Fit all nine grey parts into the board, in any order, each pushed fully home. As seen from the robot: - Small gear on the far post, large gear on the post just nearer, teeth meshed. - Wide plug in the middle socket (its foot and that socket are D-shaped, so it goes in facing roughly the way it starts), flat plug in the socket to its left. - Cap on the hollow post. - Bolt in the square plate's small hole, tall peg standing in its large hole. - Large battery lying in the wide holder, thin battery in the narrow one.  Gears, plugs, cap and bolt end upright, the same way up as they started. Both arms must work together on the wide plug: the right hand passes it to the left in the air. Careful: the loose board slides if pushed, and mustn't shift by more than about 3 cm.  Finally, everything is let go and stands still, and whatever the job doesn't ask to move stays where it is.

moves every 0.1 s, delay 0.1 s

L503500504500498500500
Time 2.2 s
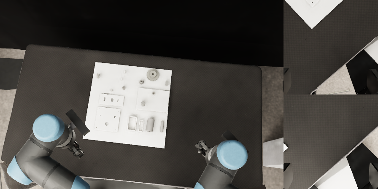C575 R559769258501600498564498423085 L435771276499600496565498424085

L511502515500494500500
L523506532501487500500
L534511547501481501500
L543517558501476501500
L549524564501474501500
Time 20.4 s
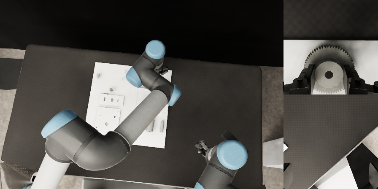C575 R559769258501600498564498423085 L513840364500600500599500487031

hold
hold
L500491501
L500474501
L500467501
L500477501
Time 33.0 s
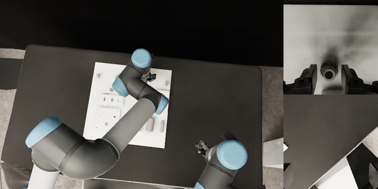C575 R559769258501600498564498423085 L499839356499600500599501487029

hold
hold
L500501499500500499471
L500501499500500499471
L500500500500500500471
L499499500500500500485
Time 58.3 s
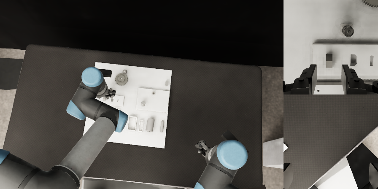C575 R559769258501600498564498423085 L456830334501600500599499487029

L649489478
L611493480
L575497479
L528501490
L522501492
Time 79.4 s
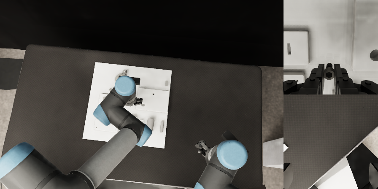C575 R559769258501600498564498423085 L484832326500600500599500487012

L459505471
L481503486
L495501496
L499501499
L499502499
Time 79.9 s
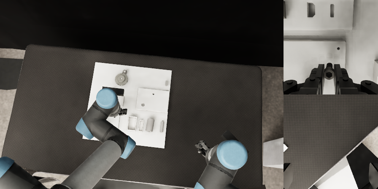C575 R559769258501600498564498423085 L467833315500600500599500487012

hold
L499502498
L499502498
L499502497
L500501497
L500502497
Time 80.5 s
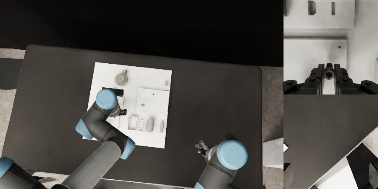C575 R559769258501600498564498423085 L467834314500600500599500487012

L501501497
L501502497
L501502497
L501502498
L501502498
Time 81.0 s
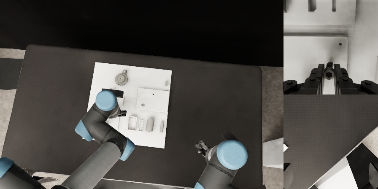C575 R559769258501600498564498423085 L467834313500600500599500487012

L501502498
L501502499
L501502499
L501502499
L501502499
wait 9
L500501500
hold
hold
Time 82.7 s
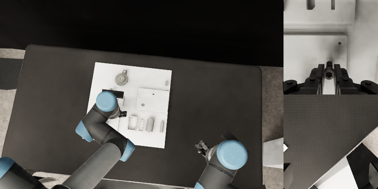C575 R559769258501600498564498423085 L467835312500600500599500487012

L500501500
hold
L500502500
hold
hold
L499502500
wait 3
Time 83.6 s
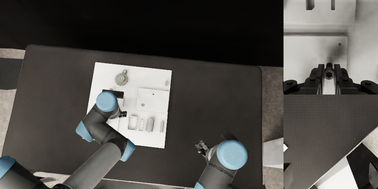C575 R559769258501600498564498423085 L467836313500600500599500487012

hold
L500501500
L500502500
hold
L500502500
L500502500
L500503500
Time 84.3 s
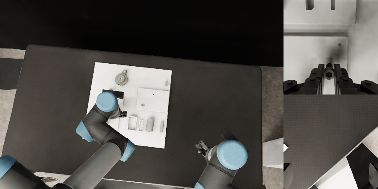C575 R559769258501600498564498423085 L467837313499600500599501487012

L500502500
L500502500
hold
L500502500
hold
hold
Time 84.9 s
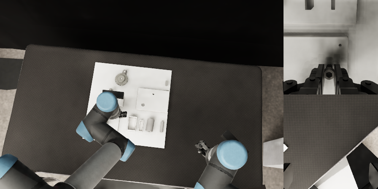C575 R559769258501600498564498423085 L467838313499600500599501487012

hold
hold
L500500500500500500514
L500500500500500500507
L500500500500500500507
hold
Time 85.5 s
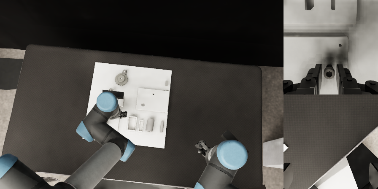C575 R559769258501600498564498423085 L467838312499600500599501487018

hold
hold
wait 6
L500494500
L500488500
L500485500
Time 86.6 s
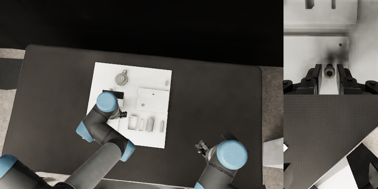C575 R559769258501600498564498423085 L467837312499600500599501487019

L501487501500500500528
L501489502501500500528
L502492502501500499528
L502494502501500499516
L502497501500500499505
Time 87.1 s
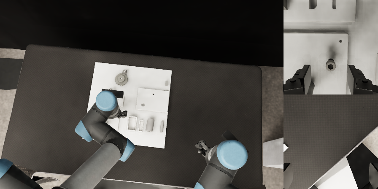C575 R559769258501600498564498423085 L467833312499600500599501487044

L501497502
L501497502
L501497502
L500498501
hold
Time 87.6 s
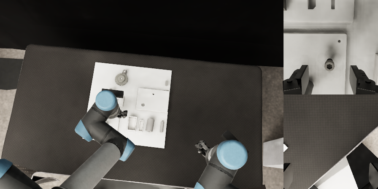C575 R559769258501600498564498423085 L467833312500600500599500487047

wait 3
L526498498500501500500
L584496488500504500500
L635495470500507500500
L601498473500505500500
L567500475500504500500
L525501489
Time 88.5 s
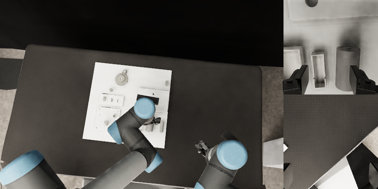C575 R559769258501600498564498423085 L503831304500600500598500481047

L520501491
L500503499
L500503499
L500502499
hold
hold
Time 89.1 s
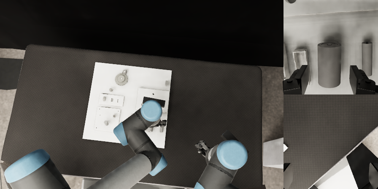C575 R559769258501600498564498423085 L508831302500600500598500479047

L500509499
L500523499
L500529499
L500519499
L500507499
hold
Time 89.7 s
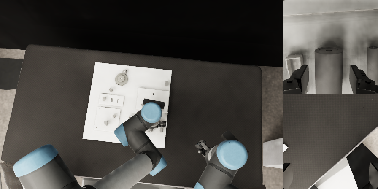C575 R559769258501600498564498423085 L509838302500600500598500479047

hold
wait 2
L499500499500500500460
L499500499500500500460
L500500500500500500460
L500499500500500500468
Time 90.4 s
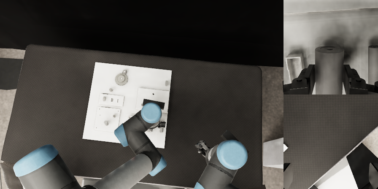C575 R559769258501600498564498423085 L508839302500600500598500479032

L500499500500500500469
L500499500500500500469
L500500500500500500469
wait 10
L501491501
L501474501
L500467500
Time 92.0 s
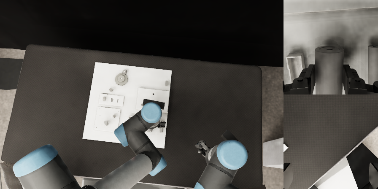C575 R559769258501600498564498423085 L508837302500600500598500479031

L500477500
L501492501
L502499501
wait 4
L478501505500497500490
L438504510499493500490
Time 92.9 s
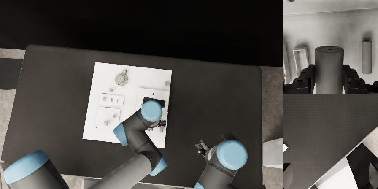C575 R559769258501600498564498423085 L508830302500600500598500480031

L422506510499491500490
L449504505499495500490
L484501501
hold
hold
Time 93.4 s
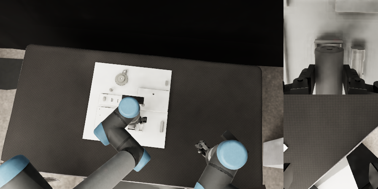C575 R559769258501600498564498423085 L488832305500600499599500487031

hold
L499501499
L499502499
L499502499
L500502500
L499503500
L499504500
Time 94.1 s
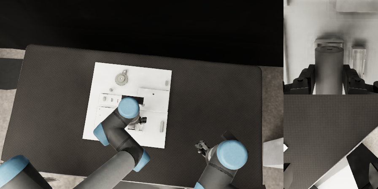C575 R559769258501600498564498423085 L488832305500600499599500487031

L499504500
L500503499
L500503499
L499503499
L499503500
L499503499
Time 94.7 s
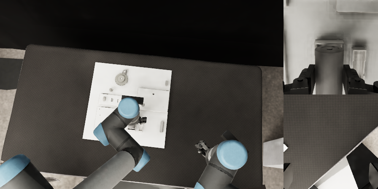C575 R559769258501600498564498423085 L488833305500600499599500487031

L500503500
L500503500
L500502500
L500502500
L500502500
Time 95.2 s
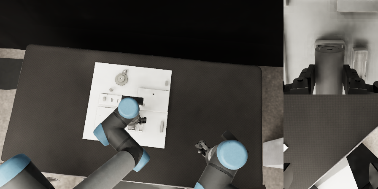C575 R559769258501600498564498423085 L488834305500600499599500487031

L500502500
L500502500
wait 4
L500502499
L500503499
L500503500
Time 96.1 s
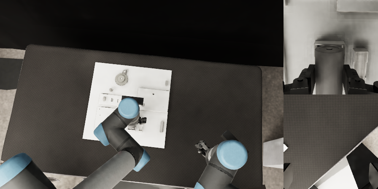C575 R559769258501600498564498423085 L488834305500600499599500487031

L500503500
L500503500
L500503500
L501503500
L500503500
